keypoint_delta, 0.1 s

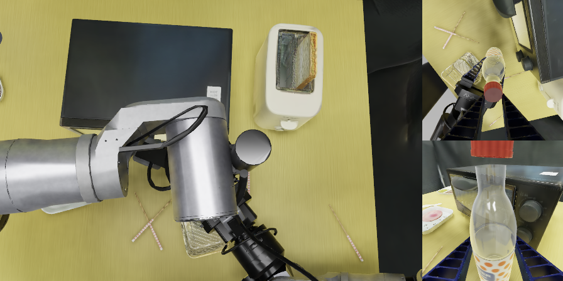R 7 742 31, -61 17 77, 78 0 62, 57. L 13 621 28, 0 100 0, 36 0 93, 29. Camera 872, 4 99 15, 100 -4 0

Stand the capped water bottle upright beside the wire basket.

R500500500505500504495500496 L498503501496501490504501510
